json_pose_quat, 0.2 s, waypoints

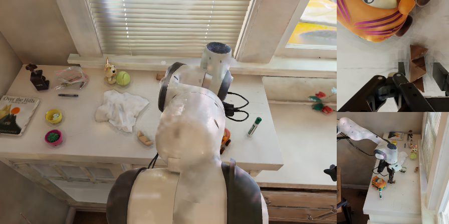R 585 -283 21, -1 0 -100, 36 93 0, 44. Camera 147 5 775, 55 -18 -82, -30 -95 0
{"arm": {"position": [0.585, -0.283, 0.021], "rotation": [0.004, -0.181, -0.984, -0.001], "gripper": 0.044}}

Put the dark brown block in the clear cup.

{"arm": {"position": [0.584, -0.283, 0.018], "rotation": [0.002, -0.185, -0.983, 0.001], "gripper": 0.000}}
